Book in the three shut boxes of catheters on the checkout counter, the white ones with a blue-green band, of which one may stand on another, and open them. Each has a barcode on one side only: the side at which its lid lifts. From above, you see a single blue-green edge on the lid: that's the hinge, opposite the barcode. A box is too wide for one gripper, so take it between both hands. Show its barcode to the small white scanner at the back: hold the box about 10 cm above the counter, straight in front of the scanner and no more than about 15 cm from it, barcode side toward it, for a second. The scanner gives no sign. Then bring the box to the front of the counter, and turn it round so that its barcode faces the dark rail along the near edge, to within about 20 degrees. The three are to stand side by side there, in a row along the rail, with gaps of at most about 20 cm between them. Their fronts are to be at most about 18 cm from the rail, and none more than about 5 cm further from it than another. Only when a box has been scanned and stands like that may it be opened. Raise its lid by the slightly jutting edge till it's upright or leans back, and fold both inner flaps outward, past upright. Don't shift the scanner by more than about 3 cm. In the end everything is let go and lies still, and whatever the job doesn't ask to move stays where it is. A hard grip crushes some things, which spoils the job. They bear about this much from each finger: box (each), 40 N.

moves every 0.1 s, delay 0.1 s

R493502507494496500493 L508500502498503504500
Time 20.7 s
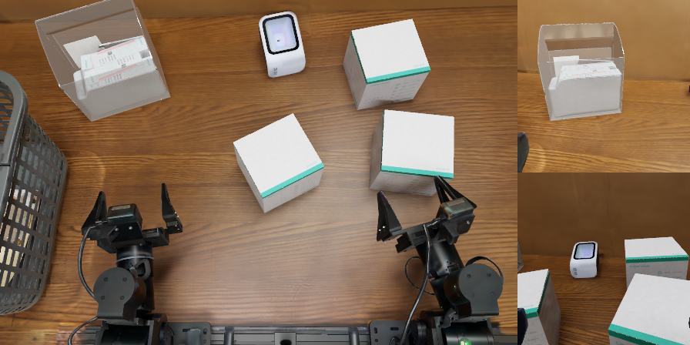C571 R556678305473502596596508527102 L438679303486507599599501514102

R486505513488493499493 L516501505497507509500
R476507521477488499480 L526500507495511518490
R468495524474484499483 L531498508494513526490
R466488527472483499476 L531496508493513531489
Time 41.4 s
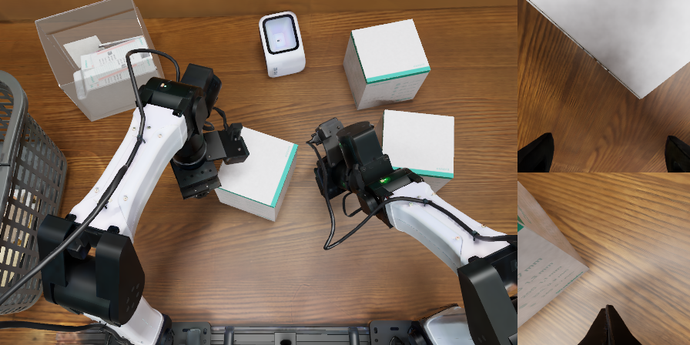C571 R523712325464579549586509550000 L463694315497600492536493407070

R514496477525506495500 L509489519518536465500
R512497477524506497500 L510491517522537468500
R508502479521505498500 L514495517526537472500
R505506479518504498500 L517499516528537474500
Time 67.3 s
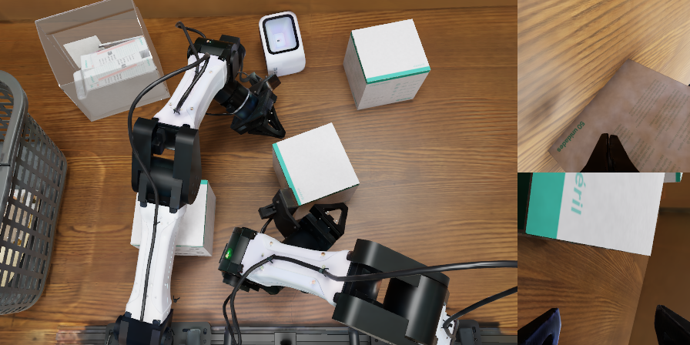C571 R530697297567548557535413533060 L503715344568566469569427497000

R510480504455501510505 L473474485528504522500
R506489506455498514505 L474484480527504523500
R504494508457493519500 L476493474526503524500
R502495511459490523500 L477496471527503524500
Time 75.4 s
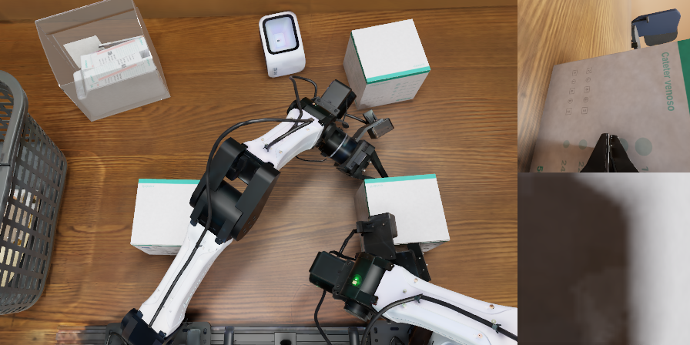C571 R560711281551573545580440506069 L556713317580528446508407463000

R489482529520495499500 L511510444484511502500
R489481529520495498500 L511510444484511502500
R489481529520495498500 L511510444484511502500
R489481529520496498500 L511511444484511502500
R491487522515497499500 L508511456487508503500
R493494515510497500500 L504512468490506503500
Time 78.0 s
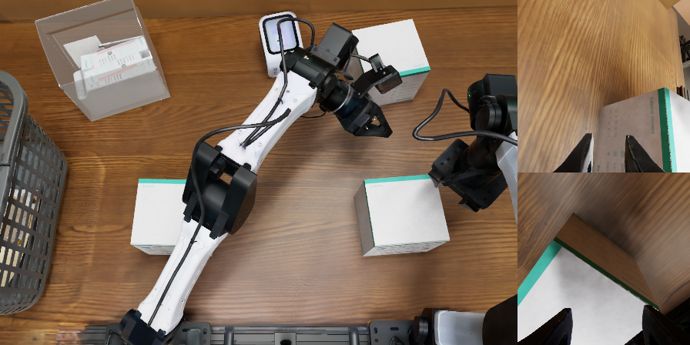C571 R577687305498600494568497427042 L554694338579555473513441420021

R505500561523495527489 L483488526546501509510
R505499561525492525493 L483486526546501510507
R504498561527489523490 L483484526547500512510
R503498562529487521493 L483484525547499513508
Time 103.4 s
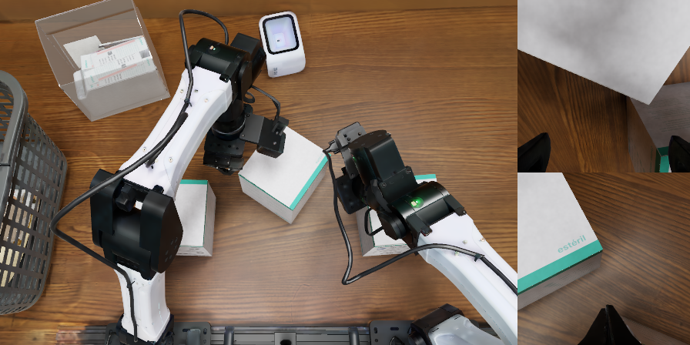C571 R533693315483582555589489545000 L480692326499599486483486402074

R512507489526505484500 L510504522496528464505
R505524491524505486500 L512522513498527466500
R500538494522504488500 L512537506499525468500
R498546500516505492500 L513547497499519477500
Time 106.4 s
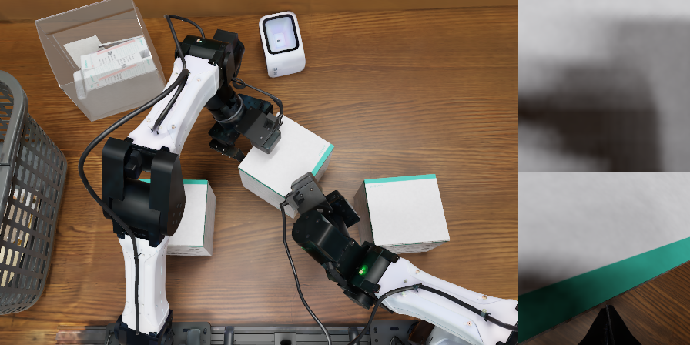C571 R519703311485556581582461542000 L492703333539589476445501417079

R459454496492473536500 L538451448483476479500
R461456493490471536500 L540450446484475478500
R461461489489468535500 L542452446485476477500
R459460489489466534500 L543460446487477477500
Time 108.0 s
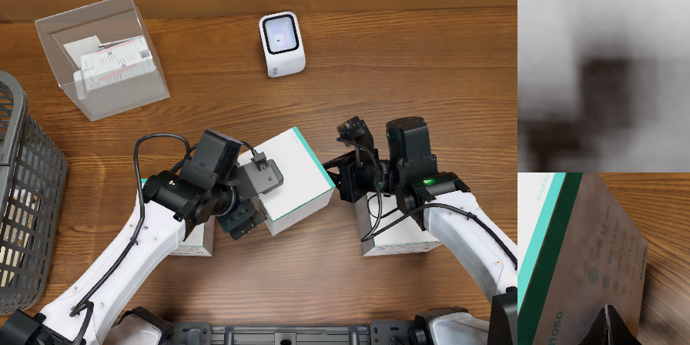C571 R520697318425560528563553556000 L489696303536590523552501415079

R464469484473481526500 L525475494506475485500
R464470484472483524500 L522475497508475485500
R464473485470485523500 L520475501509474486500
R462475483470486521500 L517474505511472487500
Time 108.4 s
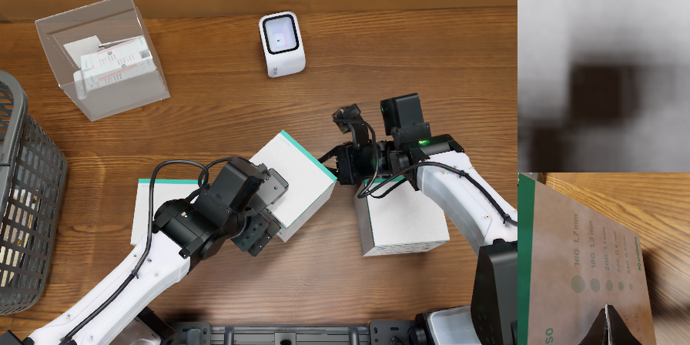C571 R518696319422562510559568542000 L491696297530590532572500431079

R461477483470488518500 L515472508512471488500
R461480482469489515500 L515469513513469488500
R462484483469491513500 L515466518515467488500
R465490485470492508500 L515465521517466488500
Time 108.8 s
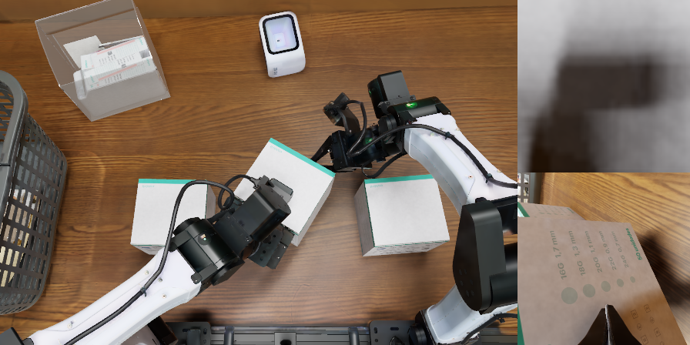C571 R515696319423563490559577524000 L494697291523590537586499449079

R468495485470493503500 L514463525519464489500
R470498485472492499500 L512462527521463489500
R472501484473492495500 L510463529522461490500
R475507481473491492500 L508468530523463492500
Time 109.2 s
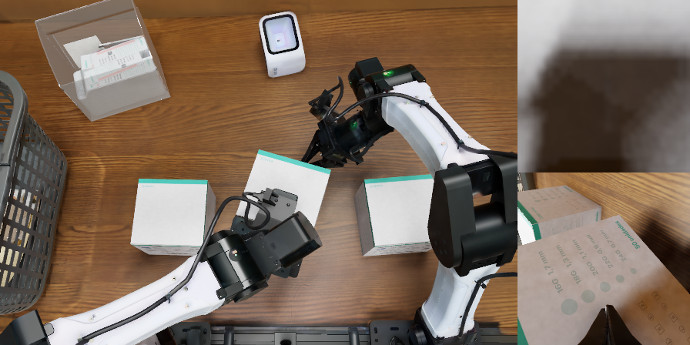C571 R512695319428563469564576506000 L498697286513591541596499472079

R477513480474490490500 L507474531524465495500
R482526476476492492500 L499490532524473499500
R487536473480494494500 L491503534523481502500
R491535475484497497500 L489502537524488503500
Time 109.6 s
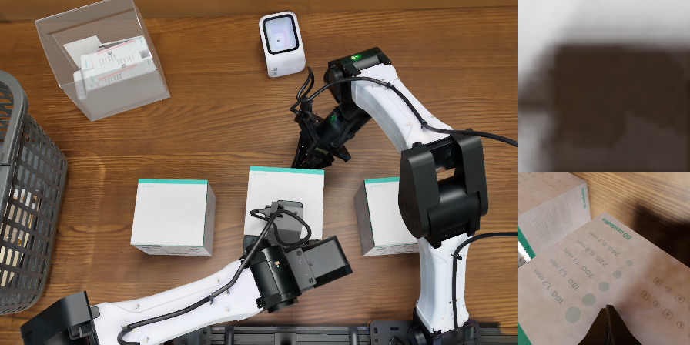C571 R508700316438562452572569497000 L502701282502591541600500494079

R491533476486498498500 L486500540525491504500
R492530477486499499500 L485496541525492504500
R492528477486499499500 L485494541525492504500
R493527476487499499500 L484492541525493504500
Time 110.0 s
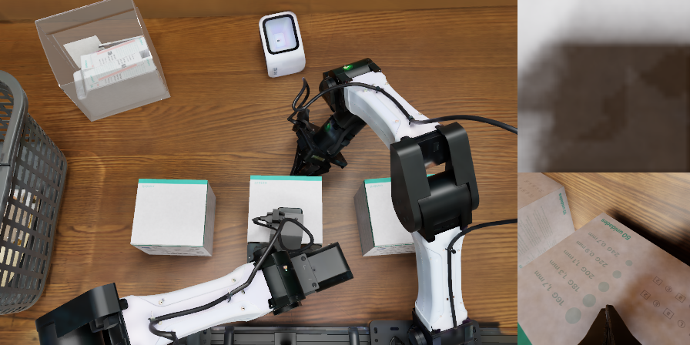C571 R508708316440563450573568497000 L503709281502592540600500496079

R494527476487498498500 L484491540524493504500
R495521476486499498500 L484486540524493505500
R495518475486499498500 L483484539523493506500
R495518475486499498500 L482484539523493506500
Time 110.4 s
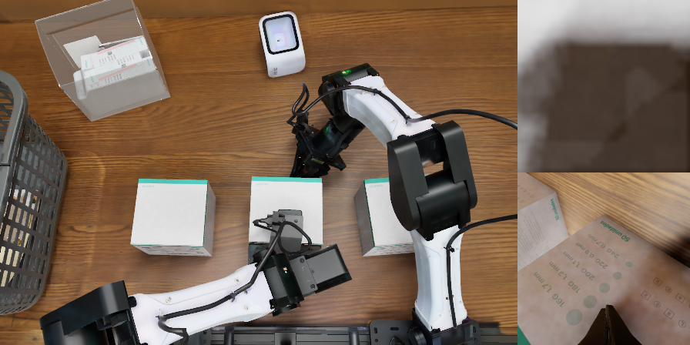C571 R508711316440563451573568498000 L504712281503591541600498496079

R495517475485498497500 L483483539523493506500
R496517475485498497500 L482483539523493506500
R495517475486498497500 L482483539523493506500
R495517475486498497500 L482483539523493506500
R496517475485498497500 L482483539523493506500
R496515483488500498500 L485490529517495505500
R496514491491501500500 L487496520512497504500
R496509503495502502500 L489500510508498503500
R496505516499504503500 L491504501504499502500
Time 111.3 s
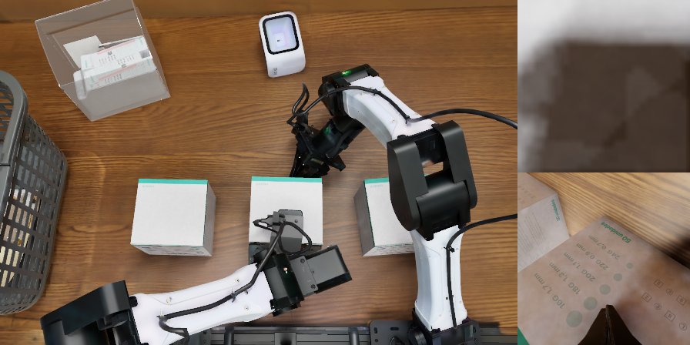C571 R507711316439563451573569498000 L504712281503591541600498496079

R499504529498505502500 L489500492504499501500
R504503541497507500500 L487497482505498502500
R505492530495507500500 L489494488505498503500
R505481514493506500500 L494490502506497502500
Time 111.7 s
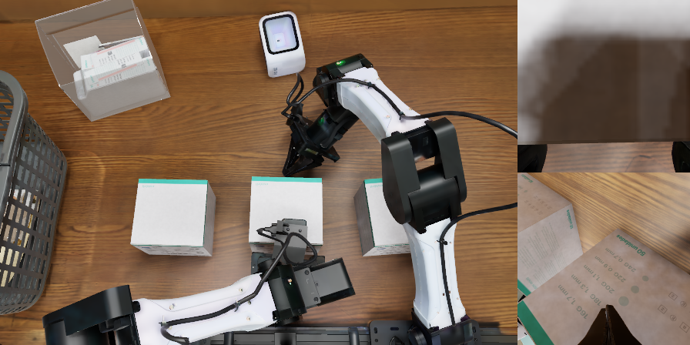C571 R505709321438561450572570496000 L505712276504592540600499493079

R513461507500505498500 L495488512507496501485
R519447508510504496500 L496486513507497500485
R537447495519503489500 L493488512506497501478
R553451482524502482500 L492488512506497501484
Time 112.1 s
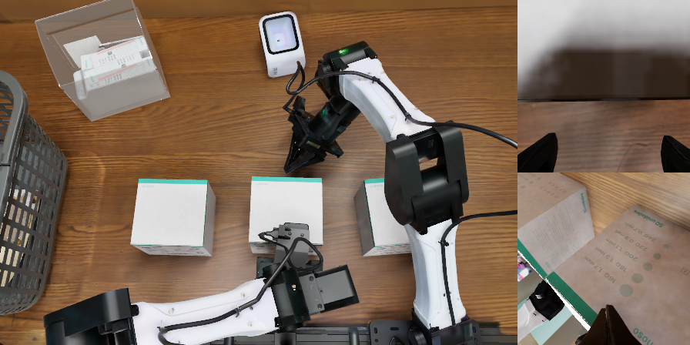C571 R506698318439562450573568494000 L505711275503592539600499494061

R566473469527504475500 L493487513506497500477
R572493466528506471500 L493486513506498500484
R574505464529508468500 L493486512505498500479
R573507466530510468500 L493485512505498500485
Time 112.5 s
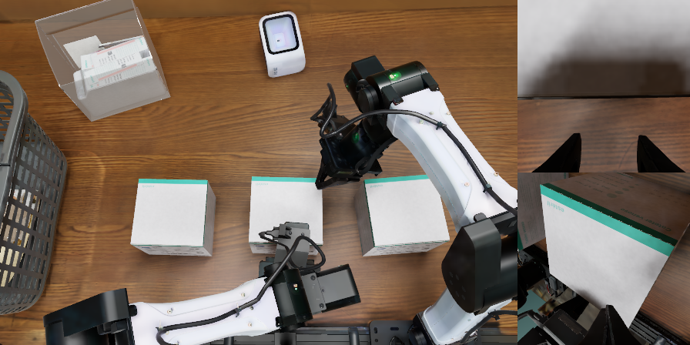C571 R521685304453584473584552514000 L505709274502592539600500494031

R573509466532512469500 L493485513505498500482
R573511466533513470500 L492484514505498499488
R573513465532516473500 L492484514506498499486
R573513466530518476500 L492483514506498499492
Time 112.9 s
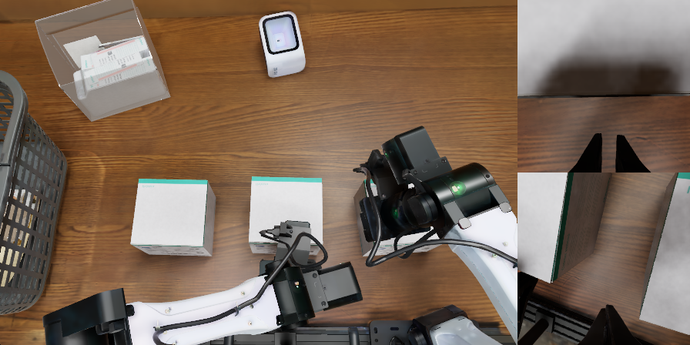C571 R541687287475596509595523522000 L505708274502593537600501494004

R563511475523518481500 L493484514506498499500
R552508482516518485500 L493485514506498499500
R535522494509514489500 L492487513506498499500
R522537502506511492500 L492488513506498499500
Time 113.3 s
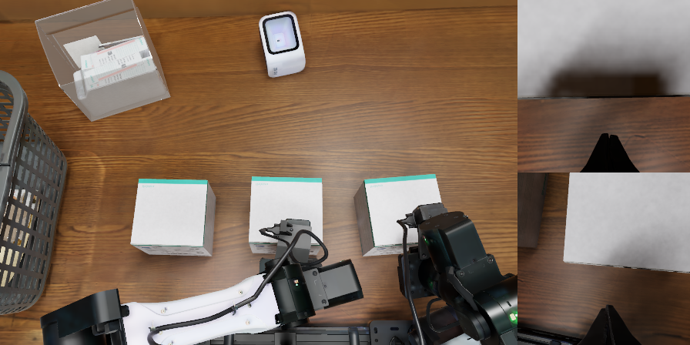C571 R556690275490593536599505514000 L506706275502593537600501493000

R514538509505508494500 L492489513507497499500
R512531510505507496500 L492489513507497500500
R511516509504507496500 L491489513507497500500
R510507506502506496500 L493491513506498500500
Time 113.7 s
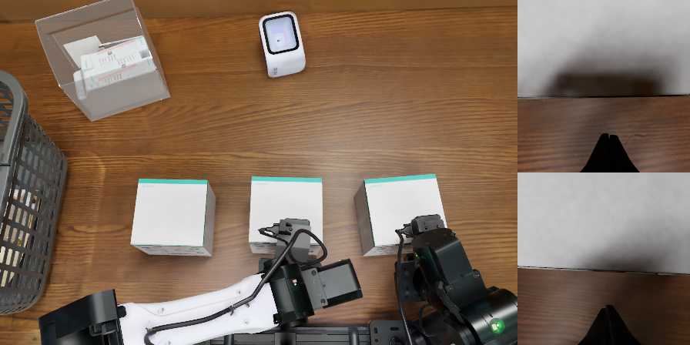C571 R558702276493591541599503512000 L505705275502593537600500494000

R510500507502506497500 L495494510505498500500
R509499507502506497500 L496498506503499501500
R508500506502506497500 L497500502
R508500506502506497500 L498501501
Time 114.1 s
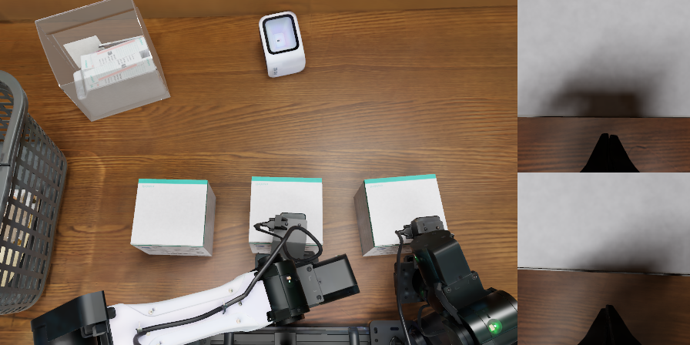C571 R559703276494590542599502511000 L504703278502591542600500496000

R508500505501505497500 L498501500
R506500503500504498500 L498501499
R504501502 L498502499
R502500501 L499502499
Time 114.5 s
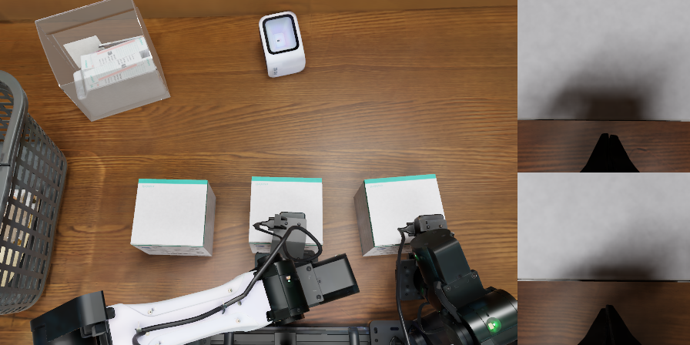C571 R560703277497590543600500507000 L504703278502591542600500496000

L498502499
L498502498
L499502498
L499502499
L499502499
L499502499
L499502499
hold
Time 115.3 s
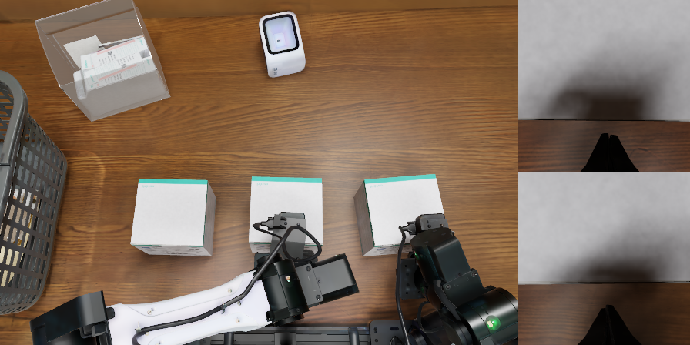C571 R561703277498590543600499506000 L504703278502591542600500496000

hold
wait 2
R501500509507499501500 L502500505507500500500
R502501518514499501500 L503500512514500500500
R502502516511498500500 L502499516513500500500
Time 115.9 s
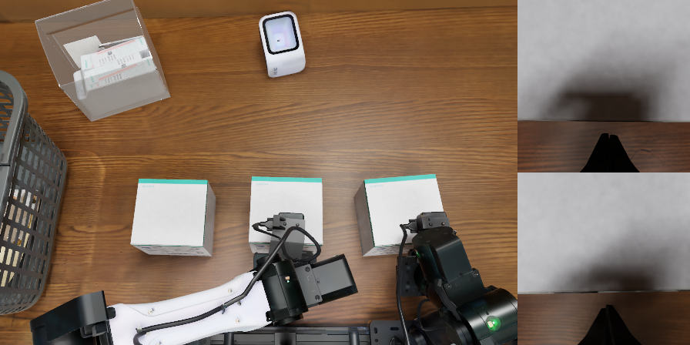C571 R561702280497588548600500505000 L503704279501590544600500496000

R502504510504497498500 L501497515509500501500
R501499508501497498500 L501494512506500501500
R500497504500497498500 L501491509504500501500
R498491503500497499500 L502486509504500500500
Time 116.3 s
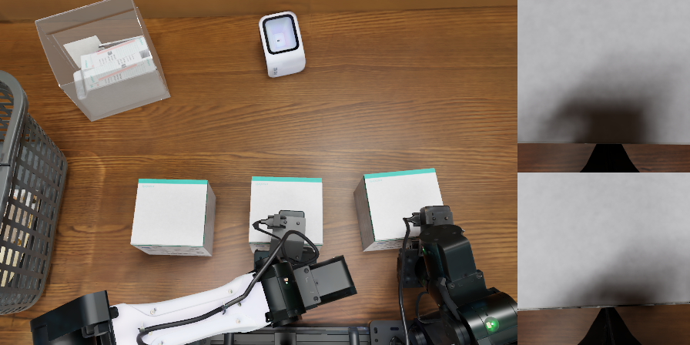C571 R562702284498584554600500504000 L503703281502587550600501496000

R497485504501497500500 L503481510504500500500
R497478505503497501500 L506475510505500498500
R496473505504497501500 L508470511506500496500
R496468506506497501500 L509464512508499496500
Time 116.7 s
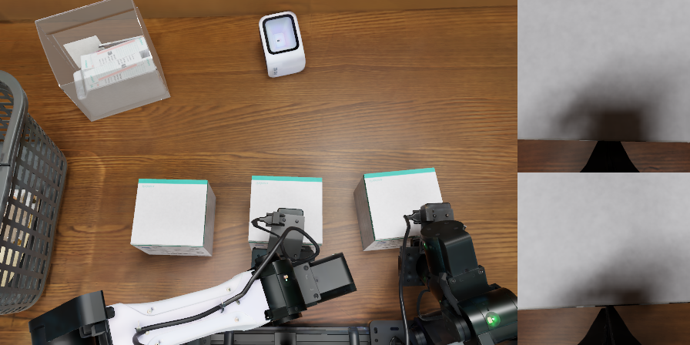C571 R562700284499585553600499504000 L502701282499587549600504495000

R496465507507497501500 L509460513510499496500
R496463509509497501500 L509457516512499496500
R497462511509498500500 L509456518513499496500
R498467510507498500500 L508460518512500496500
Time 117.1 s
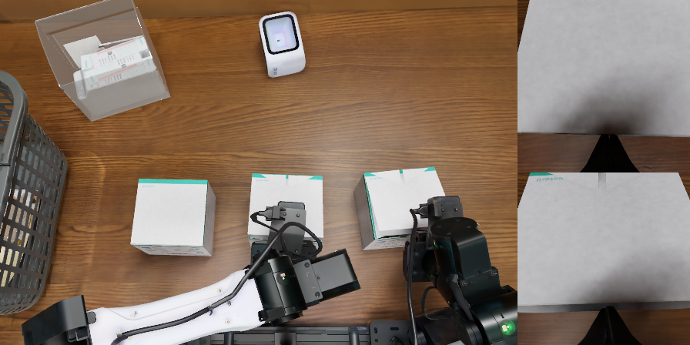C571 R561691286497581559600500505000 L502693284500585553600503495000

R499472510506498499500 L507464517511500497500
R499491496501497499500 L502490500505499499500
R498506484498497499500 L499512485499499501500
R497516486495495499500 L497524488497500503500
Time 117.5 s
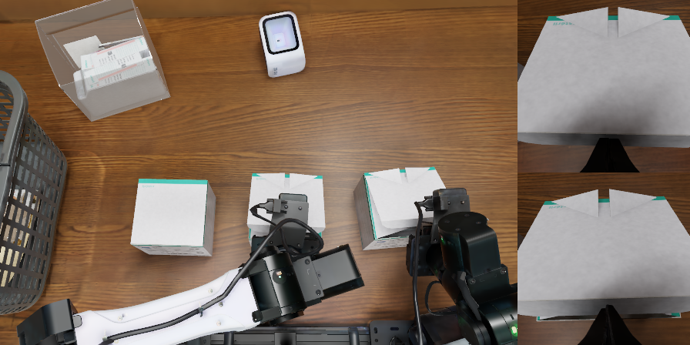C571 R561685288497579561600500505000 L503687286501581558600503495000

R496523493494495499500 L496529496496501505500
R496515508496496499500 L505512514500501502500
R494499521501496500500 L510497526503502500500
R496482526506497500500 L507475533510501500500
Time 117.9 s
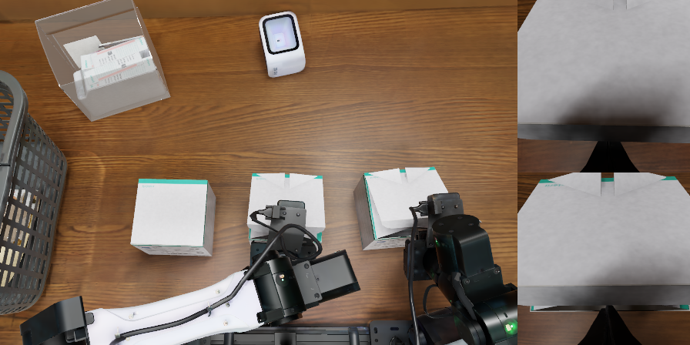C571 R561689288497581558600499507000 L502693286499582557600505495000

R496469525510497500500 L504458535517501501500
R497462527519497500500 L500455537524502505500
R499464528524497499500 L493458538529503508500
R497472534524497499500 L496463542529503507500
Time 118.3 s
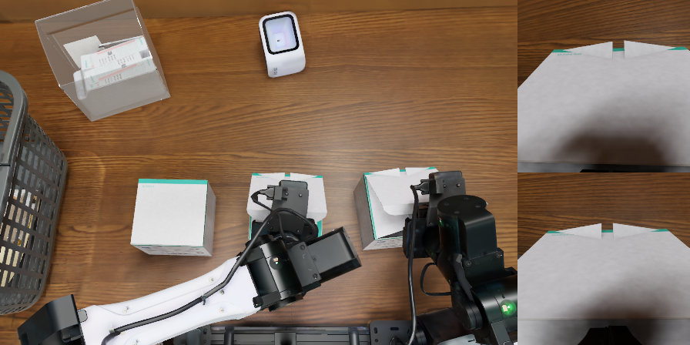C571 R560682297496573568600499507000 L503685295499574567600506494000

R496481540523497499500 L497471544527503506500
R495484546514497499500 L504480550516503504500
R495487550506497499500 L509486553506504503500
R493494550502497499500 L509496553501503503500
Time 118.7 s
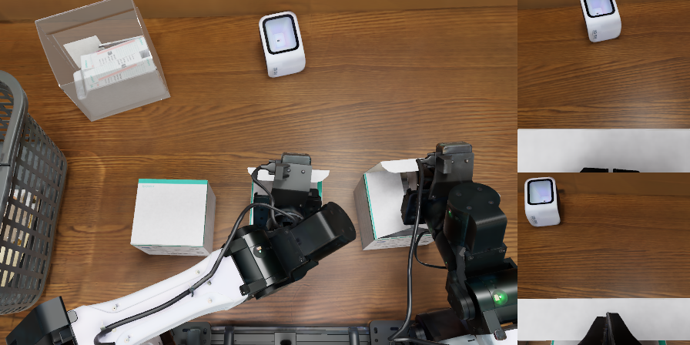C571 R559673313495552585600499507000 L504676311503555584600503495000

R492491549504497500500 L513503550500503501500
R493493536504497500500 L511504537500502499500
R495492527504498500500 L509502529501500497500
R499496499501499500500 L508496503500501497500
